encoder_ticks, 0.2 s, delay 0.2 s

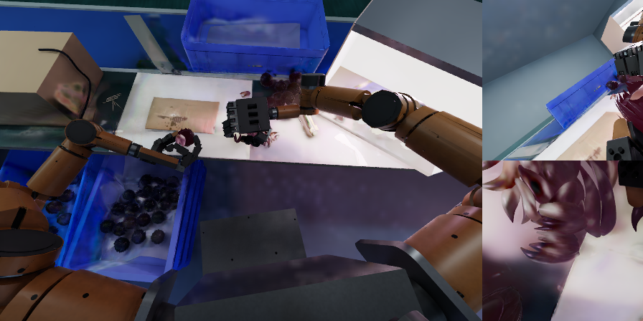R joints -19 84 127 17 -107 -71 31, 595 23 15, 10 15 -98, -55 -81 -19, 38, tips -96 -77 145, -96 -115 150, -71 -131 148, -37 -90 42, -19 -109 35. L joints -107 -35 -79 98 -123 -77 0, 572 221 93, 89 -45 -4, -44 -89 14, 44, tips -94 72 151, -111 132 146, -79 141 146, -36 90 44, -18 109 35. Torso joints 360. Base. Head 20 45. Camera 186 70 742, 37 -6 -93, -14 -99 1
1829,3003,3497,2241,831,1237,2403,38,-96,-77,145,-96,-115,150,-71,-131,148,-37,-90,42,-19,-109,35,833,1648,1147,3164,647,1167,2043,44,-94,72,151,-111,132,146,-79,141,146,-36,90,44,-18,109,35,360,0,0,2048,2275,2561

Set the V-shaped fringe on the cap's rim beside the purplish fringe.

1825,3005,3498,2237,831,1236,2403,30,-95,-79,143,-96,-114,146,-66,-123,145,-37,-90,42,-19,-109,35,833,1648,1147,3164,647,1167,2043,42,-94,72,151,-111,132,146,-79,141,146,-37,90,43,-19,109,34,360,0,0,2048,2274,2559
